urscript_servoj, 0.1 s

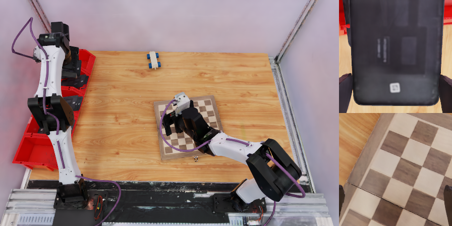R joints 42 85 38 20 7 7, 317 -45 104, 74 51 -45, 55 -84 -4, 92. L joints 8 133 141 -76 -16 -81, 516 388 176, 32 33 -89, 94 -2 34, 76. Camera -157 -26 992, 49 0 -87, 2 -100 1
servoj([0.7327, 1.4768, 0.6632, 0.3508, 0.1136, 0.1146]) # right
rq_move(1) # right
servoj([0.1367, 2.3141, 2.4589, -1.3254, -0.2810, -1.4189]) # left
rq_move(46) # left

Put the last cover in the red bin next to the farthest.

rq_move(0) # right
servoj([0.1497, 2.3514, 2.4726, -1.3247, -0.2719, -1.4247]) # left
rq_move(82) # left
